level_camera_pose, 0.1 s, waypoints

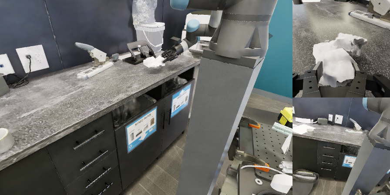R 109 345 1065, -82 44 -37, -40 2 92, 48. Camera 422, 0 52 85, 100 0 0
R527586516418544463460502592048

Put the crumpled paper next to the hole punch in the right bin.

R543587507418544464460502592008
